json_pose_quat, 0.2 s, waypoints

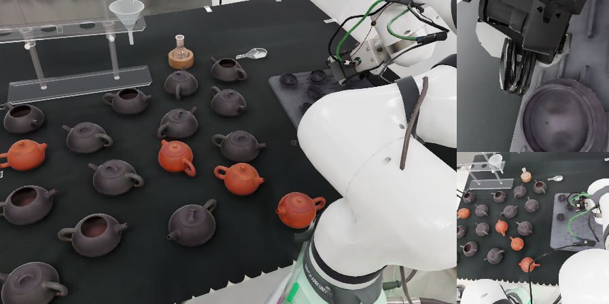R 637 -419 62, 76 8 -64, 14 -99 4, 54, tips -13 -77 261, -14 1 267, -38 -48 187, -55 -49 184, -73 -50 175. Camera -247 307 724, 66 -27 -70, -35 -94 4
{"arm": {"position": [0.637, -0.419, 0.062], "rotation": [0.012, -0.903, -0.071, -0.423], "gripper": 0.054, "thumb": [-0.013, -0.077, 0.261], "index": [-0.014, 0.001, 0.267], "middle": [-0.038, -0.048, 0.187], "ring": [-0.055, -0.049, 0.184], "little": [-0.073, -0.050, 0.175]}}

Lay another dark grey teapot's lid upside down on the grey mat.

{"arm": {"position": [0.645, -0.441, 0.047], "rotation": [0.020, -0.894, -0.036, -0.445], "gripper": 0.034}}
